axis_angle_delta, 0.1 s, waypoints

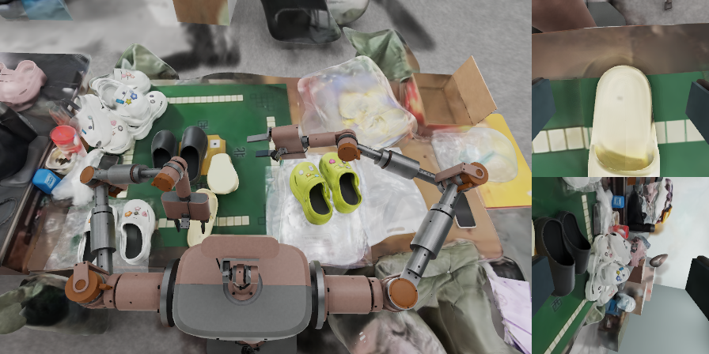R 448 -15 1062, 8 95 -31, 0 31 95, 78. L 239 204 860, -31 1 -95, 5 100 0, 78. Camera -141 -40 1900, 49 -1 -87, 1 -100 2

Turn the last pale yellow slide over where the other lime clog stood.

right position: 0.0 0.0 0.0; rotation: -0.41 -0.90 -0.15 0.5; gripper: 7.8
left position: -1.0 0.2 -2.3; rotation: -0.05 0.97 -0.24 0.6; gripper: 7.8
